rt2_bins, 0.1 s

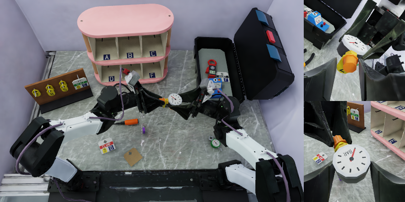R 256 -101 237, 41 91 9, 91 -40 -11, 54. L 258 -42 246, 31 -95 8, -84 -23 49, 33. Camera -185 13 961, 52 -3 -85, -2 -100 2

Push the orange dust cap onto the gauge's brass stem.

0 127 129 127 127 128 129 216 128 129 128 128 128 127 155
